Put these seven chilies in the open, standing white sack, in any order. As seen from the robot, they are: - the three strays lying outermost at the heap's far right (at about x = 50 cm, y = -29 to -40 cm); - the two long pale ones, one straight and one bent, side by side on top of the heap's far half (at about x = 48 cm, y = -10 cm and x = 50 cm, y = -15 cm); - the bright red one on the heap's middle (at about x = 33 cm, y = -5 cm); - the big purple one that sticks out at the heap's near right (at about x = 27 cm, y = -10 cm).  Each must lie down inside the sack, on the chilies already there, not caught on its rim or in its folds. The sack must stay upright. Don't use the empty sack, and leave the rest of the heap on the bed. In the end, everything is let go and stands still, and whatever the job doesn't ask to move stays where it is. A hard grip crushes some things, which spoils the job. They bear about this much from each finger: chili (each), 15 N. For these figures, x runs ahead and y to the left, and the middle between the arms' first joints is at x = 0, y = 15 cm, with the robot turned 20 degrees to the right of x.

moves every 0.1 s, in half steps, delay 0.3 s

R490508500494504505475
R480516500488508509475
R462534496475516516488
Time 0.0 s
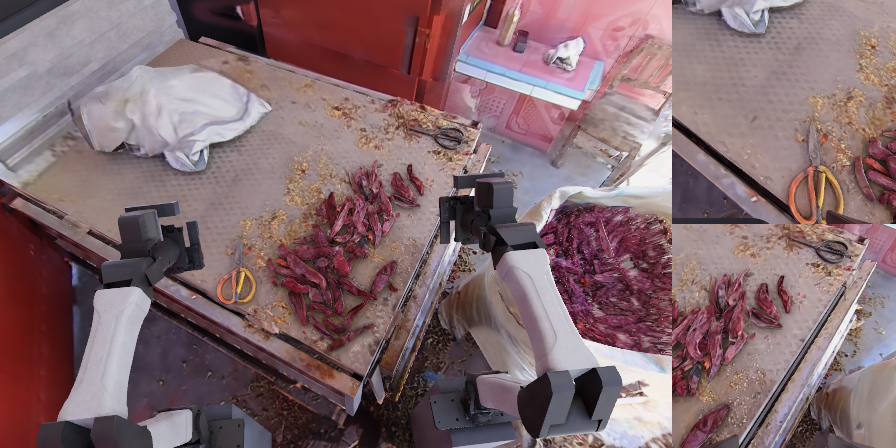C556 R565690375492568573599501511074 L411692358493569572599498512073

R443556492461522521509
R432578480447532523500
R430590469439540524500
R431590459435550518500
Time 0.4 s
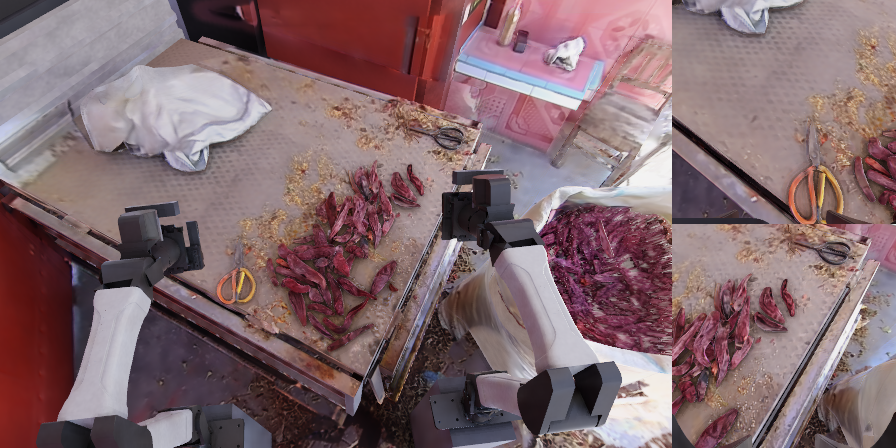C556 R561690377490569572599506508051 L411692358493569572599498512073

R433588456436554514500
R431586452437560507500
R433588449439562501500
R439596451444560494500
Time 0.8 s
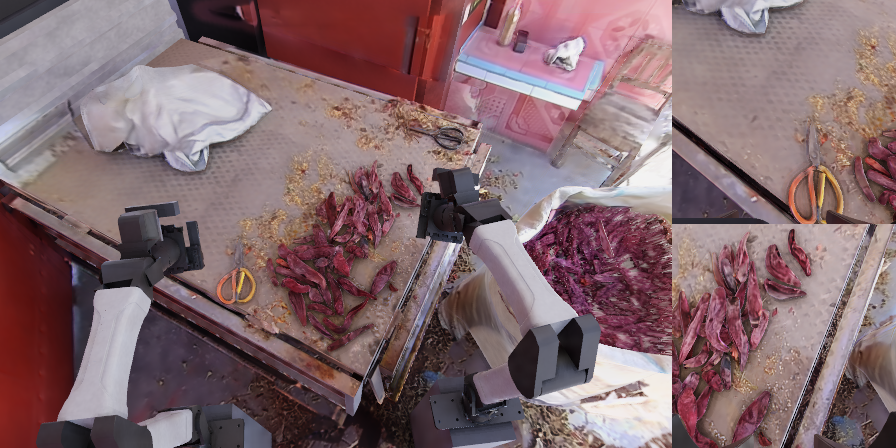C556 R548700376490583555598518491050 L411692358493569572599498512073

R443602453449558488500
R454608465458548485500
R460608477469538484500
R477594487480526487500
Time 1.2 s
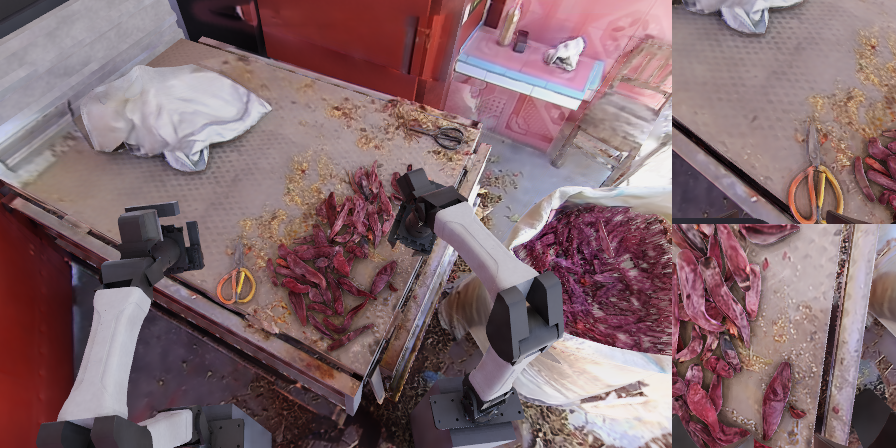C556 R535711372497594534592515464050 L411692358493569572599498512073

R486578495487516490500
R496552499493510492500
R500538497495506494500
R505532491495504494500
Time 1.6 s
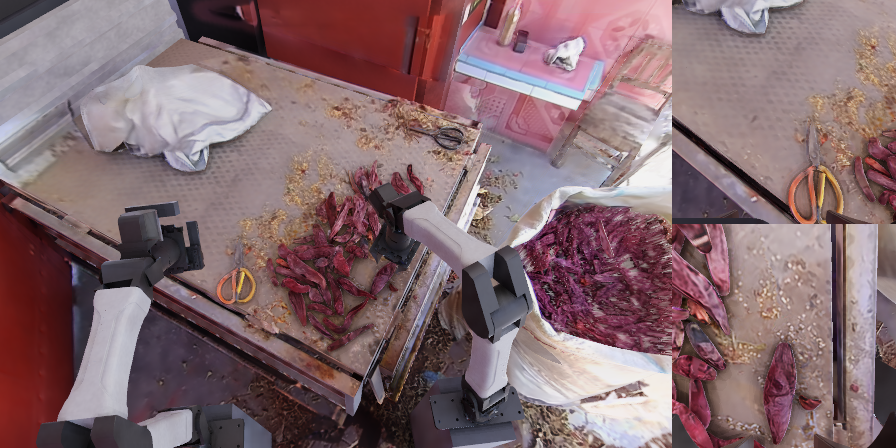C556 R527725369506598519586505449050 L411692358493569572599498512073

R504532488493504492500
R505532486493502492500
R507532485492502491500
R507530485493502492500
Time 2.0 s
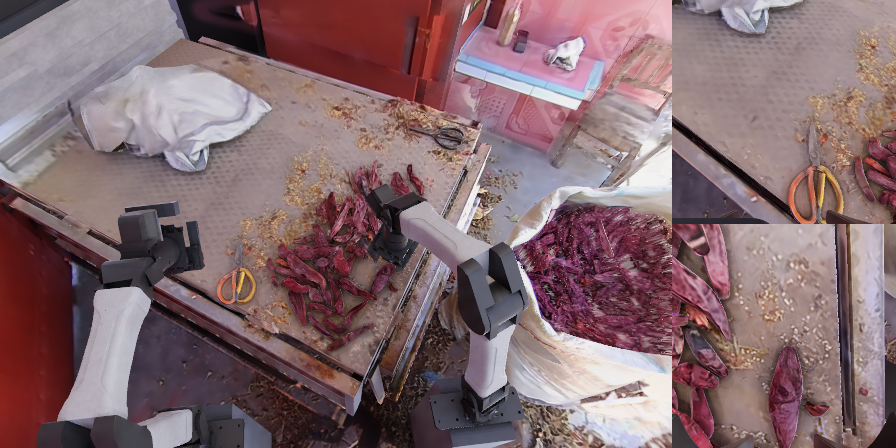C556 R526727371506598520585506447050 L411692358493569572599498512073

R507522488494502495500
R506512492
hold
hold
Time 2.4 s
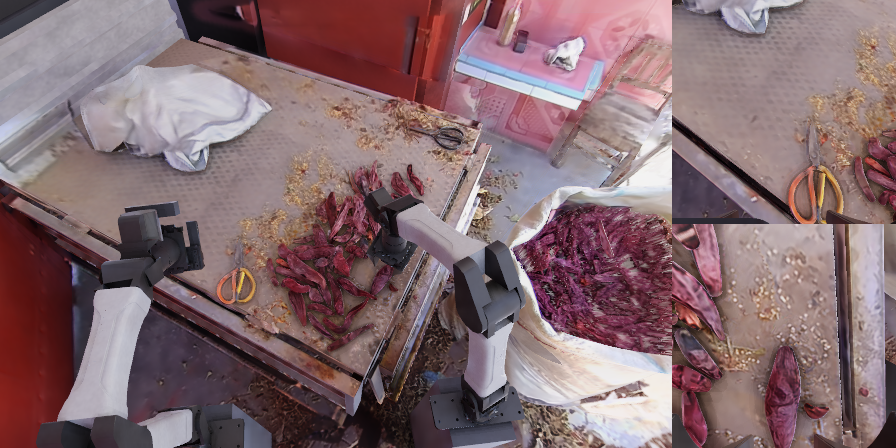C556 R526729370508598518584503447050 L411692358493569572599498512073

hold
R499518512501500498500
R497538523500502497500
R496554525
R496558525
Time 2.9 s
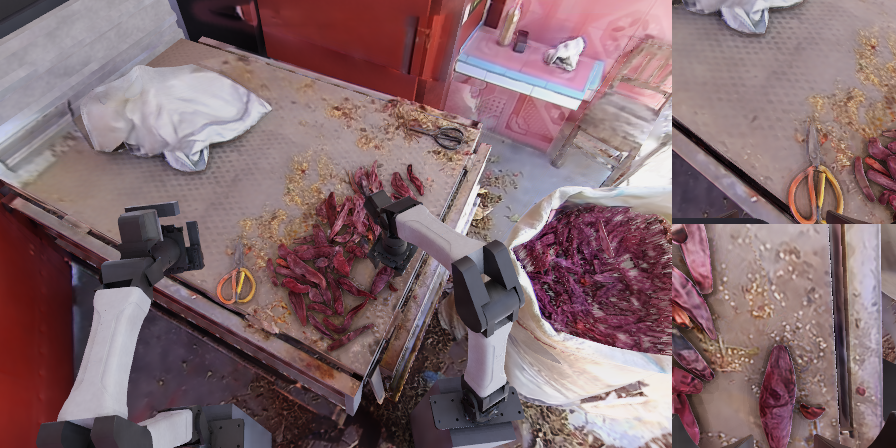C556 R527731369509598517584501446050 L411692358493569572599498512073

R497546520
R497540518506502502500
R497526513
R499514512
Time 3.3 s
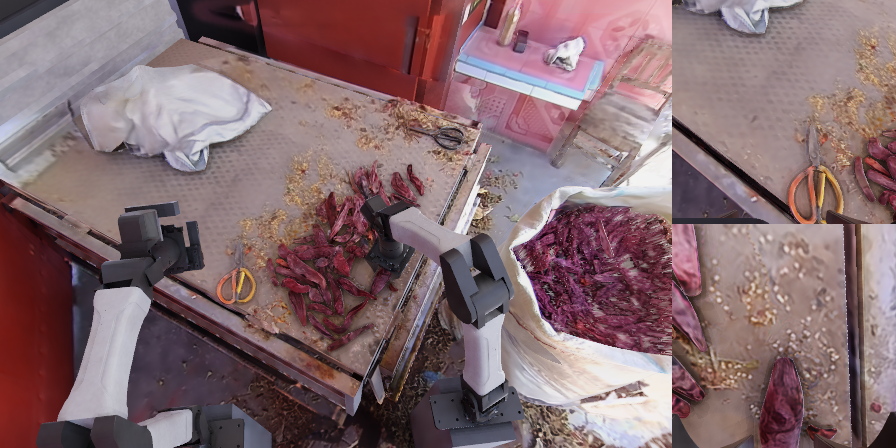C556 R526739371512598515584498446050 L411692358493569572599498512073

R499504512
R500504507
R501502506500500500495
R502502504500500500495
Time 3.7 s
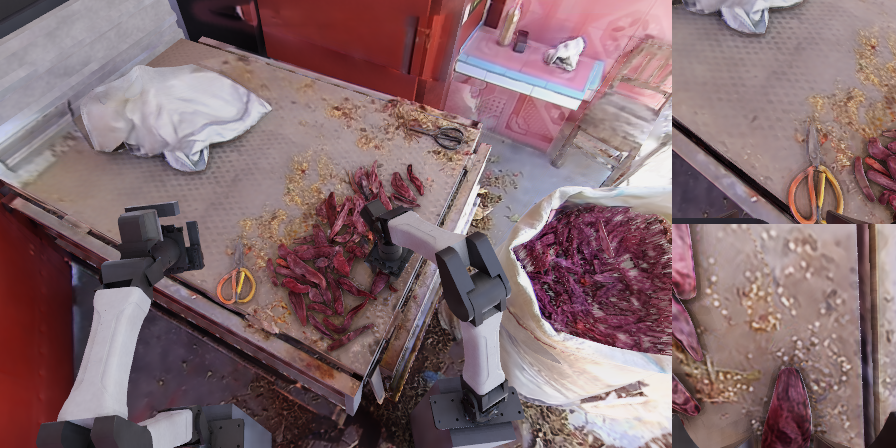C556 R526743372511598516584500446050 L411692358493569572599498512073

R503502502500500500495
R500500503500500500495
R500500503502500501495
R500500503500500500495
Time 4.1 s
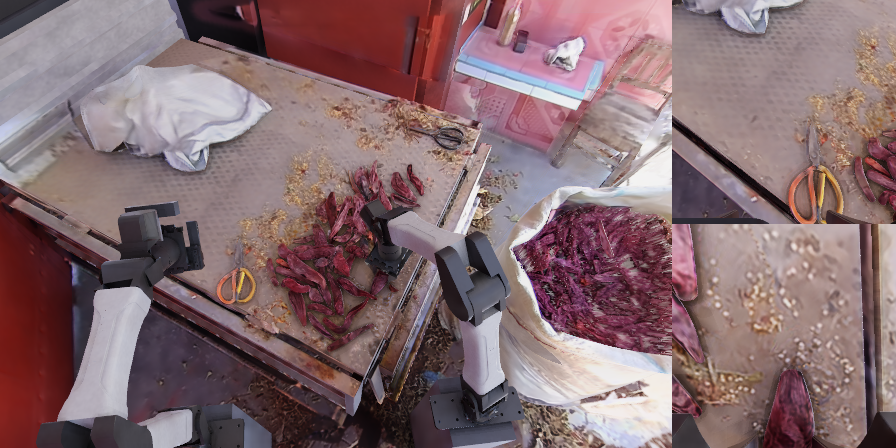C556 R526744372511598517584500446042 L411692358493569572599498512073

R502500501500500500495
R499500502500500500495
R500500500500500500495
R500500500500500500495
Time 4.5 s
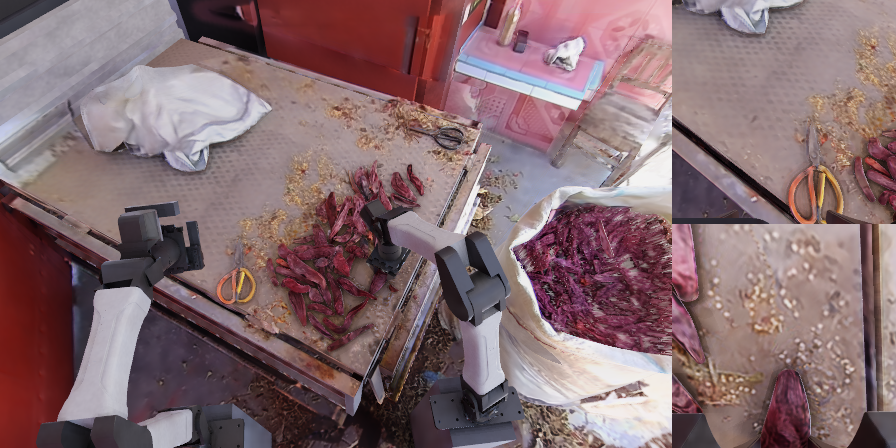C556 R526744372511598517584500446035 L411692358493569572599498512073

R500500500500500500495
R500500500500500500495
R500500500500500500508
hold
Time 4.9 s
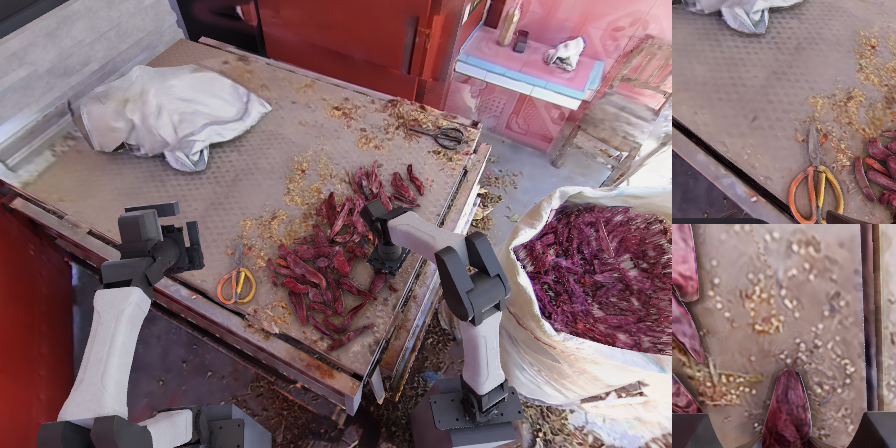C556 R526744372511598517584500446033 L411692358493569572599498512073

hold
hold
R498476506505500504500
R494454511512500507500
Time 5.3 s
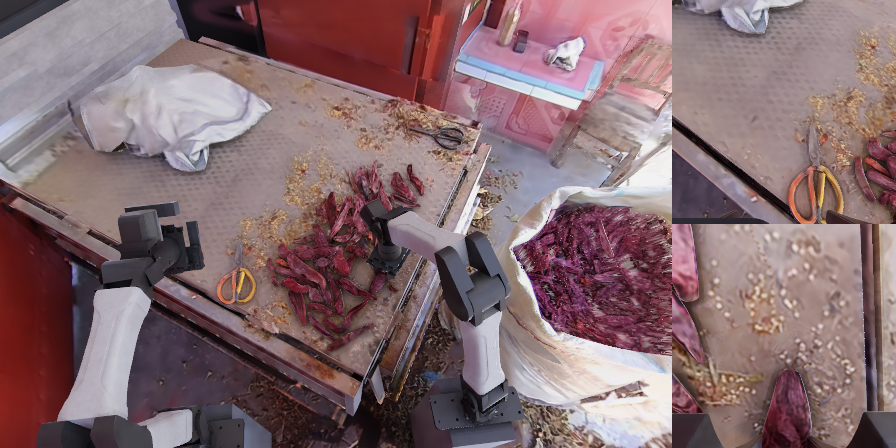C556 R526744372511598517584500446033 L411692358493569572599498512073

R492414514520498510500
R489372517528498516500
R496314512523500513500
R508278503512500507500
R549292482502502501500
R595328449491504495500
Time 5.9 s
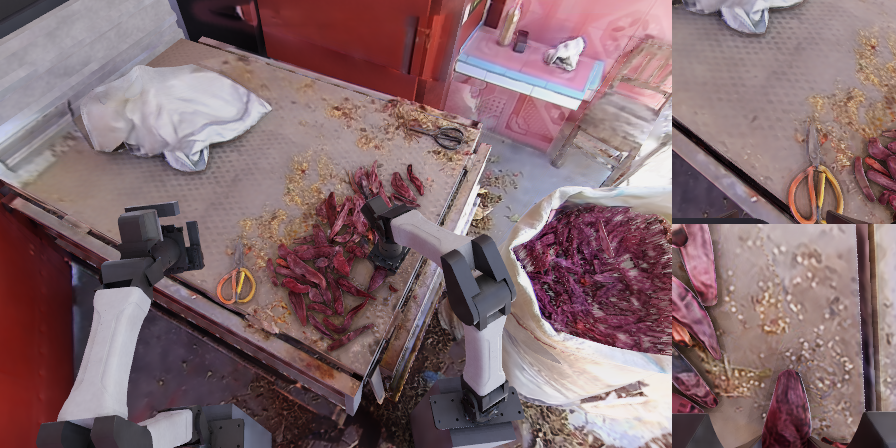C556 R525736374508597523584506446033 L411692358493569572599498512073

R638360432490504493500
R648364442500502497500
R643356461515502504500
R637350469526500505500
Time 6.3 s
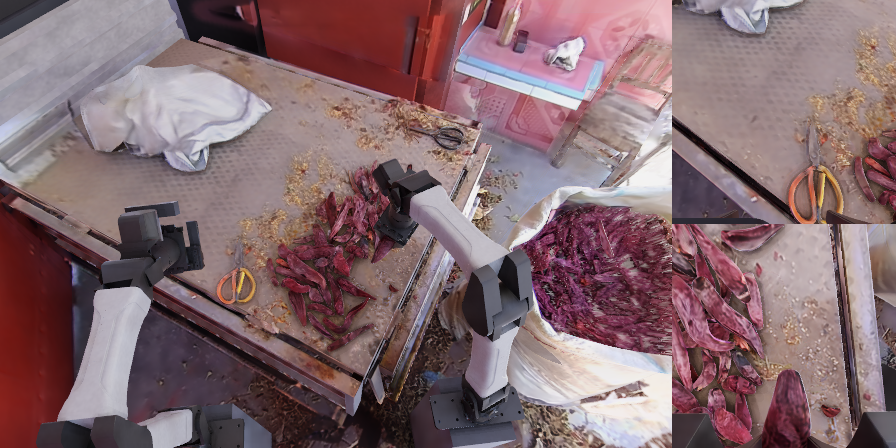C556 R530708378506595530581513443033 L411692358493569572599498512073

R638358472529500502500
R636372471527500498500
R639394473522500494500
R644412474517502491500
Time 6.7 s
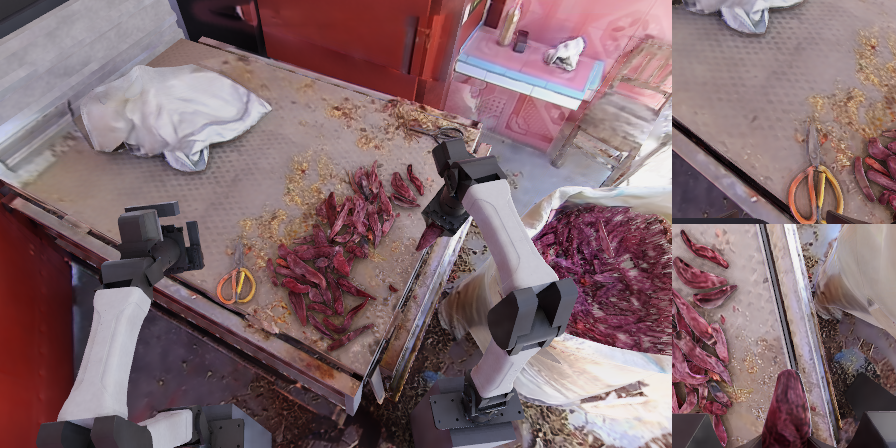C556 R556690376510593536575516436033 L411692358493569572599498512073

R645430475511504489500
R644442477507504488500
R645462478501504488500
R644484480496504489500
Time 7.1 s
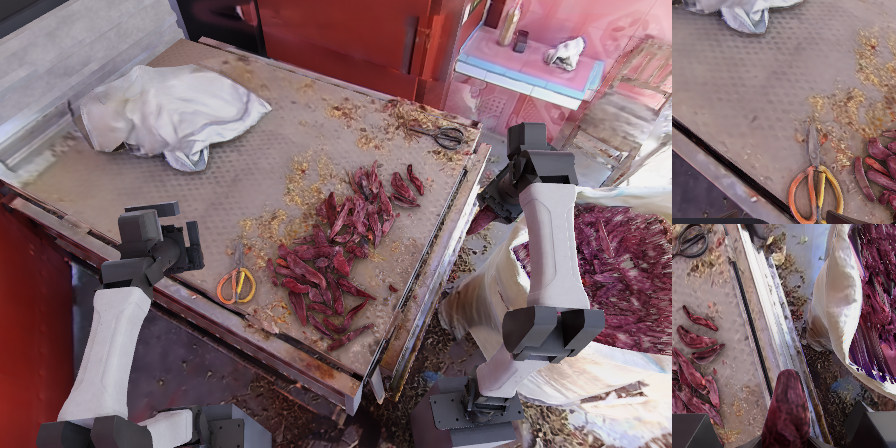C556 R579677377517588545570521432033 L411692358493569572599498512073

R645500473493506490500
R644498470493504490500
R650498469498504486500
R656500471502504484500
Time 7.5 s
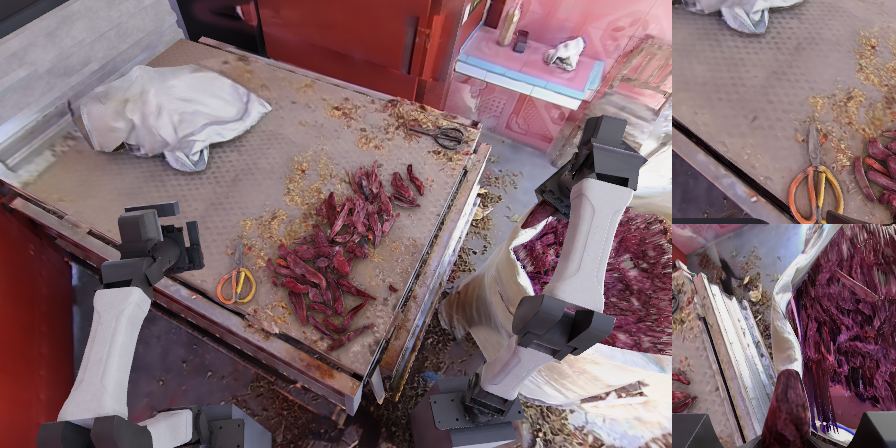C556 R611671375532584545561518423033 L411692358493569572599498512073

R660516476503502482500
R666522491507500478500
R648552508505496481500
R631578517502492484500
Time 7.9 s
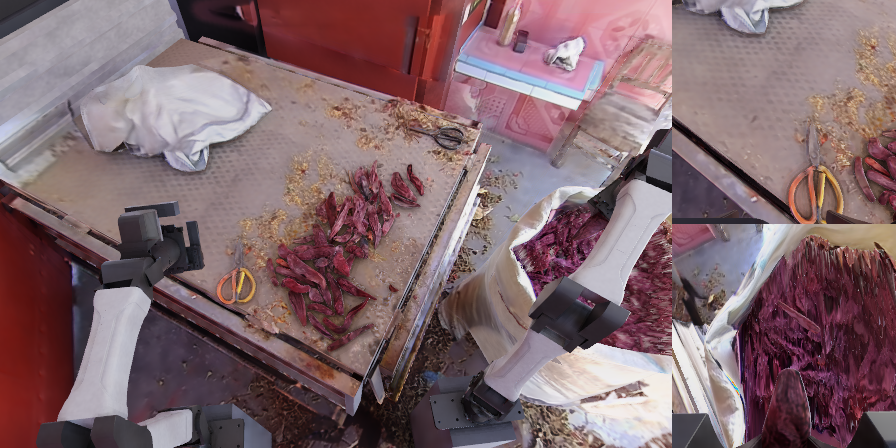C556 R638675369541584536552511416033 L411692358493569572599498512073

R587618524498486493500
R558646530494484501500
R512664517489482514500
R488668503484484521500
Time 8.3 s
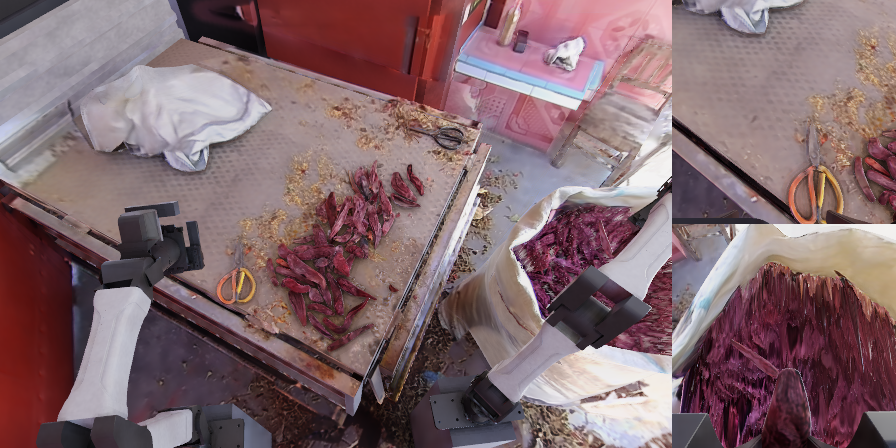C556 R662686365548582532548506413033 L411692358493569572599498512073

R470644487485486523500
R460622480483488525500
R463594482487490523500
R468578486489492521500
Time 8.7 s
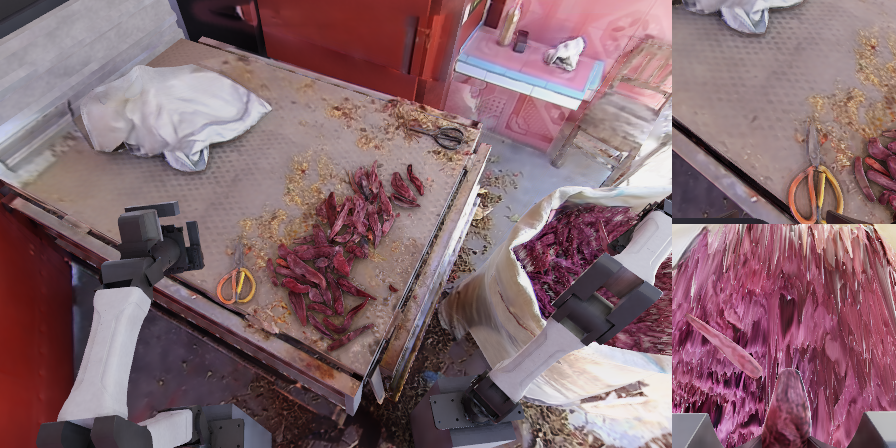C556 R664716364537590523551501414033 L411692358493569572599498512073

R471566488490492520500
R471558488491492521500
R476536492495492516500
R481516495499494512500
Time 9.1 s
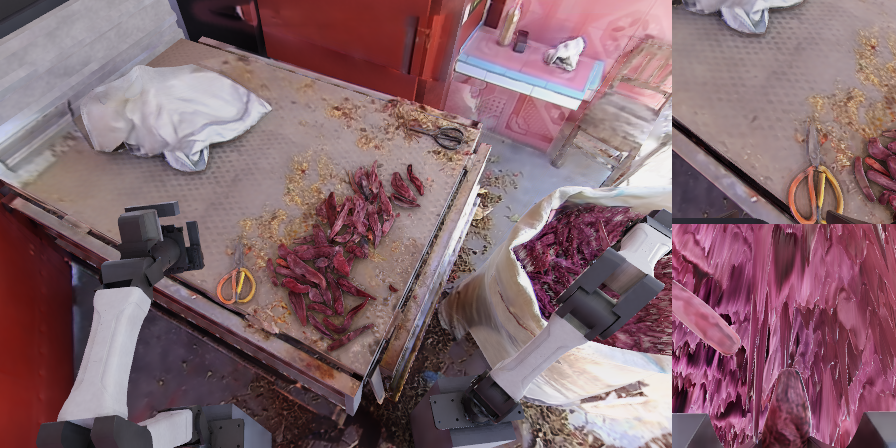C556 R658732360526596513553498415033 L411692358493569572599498512073

R484502498501494508514
R484498498501494508511
R484498498501494508505
R484498498501494508500
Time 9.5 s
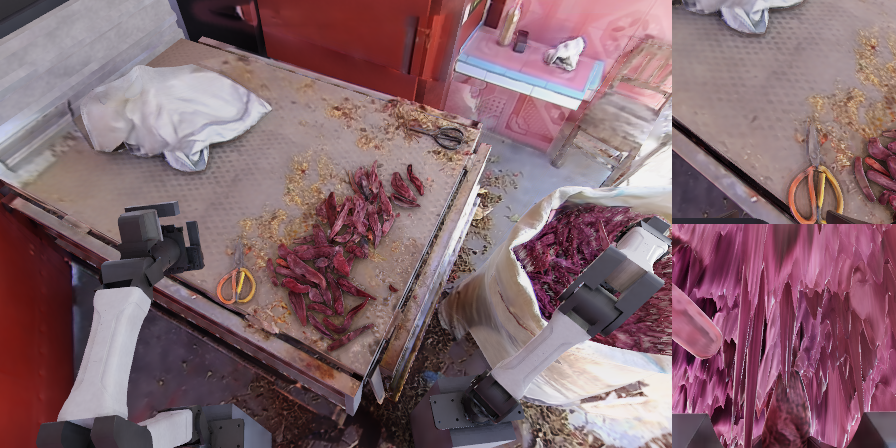C556 R657738359521597510553497416036 L411692358493569572599498512073

R486498499500496507500
R488498499501496506500
R492498497
R497498500
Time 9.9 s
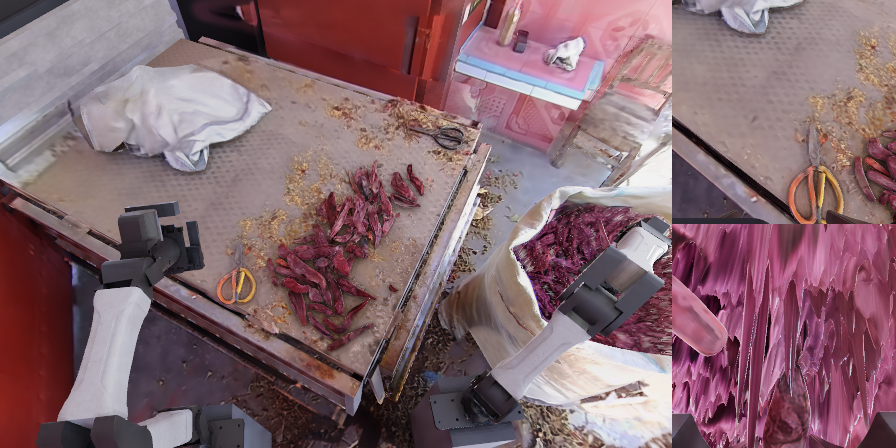C556 R656739359519598511555498416042 L411692358493569572599498512073

R500496500
R501496498
hold
hold
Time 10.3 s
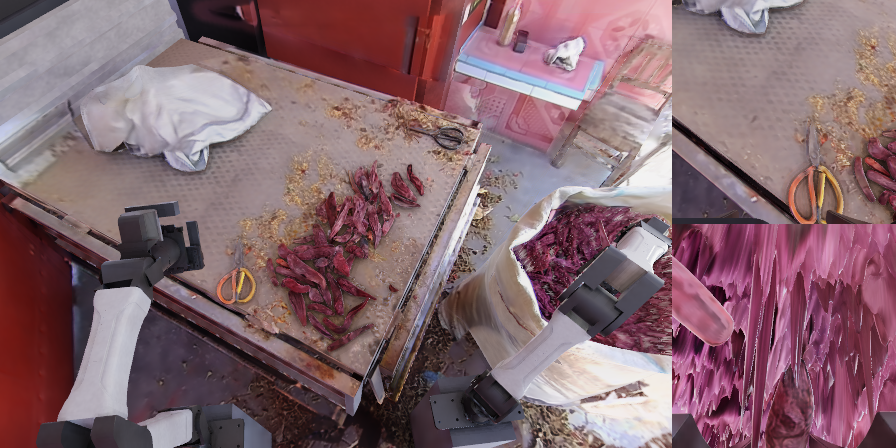C556 R655739359517598511556500417042 L411692358493569572599498512073

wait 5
R505474504505502494500
R508452506509502489500
R514404511515502481500
R519358515521502473500
R534286528531502463500
R553234543538504454500
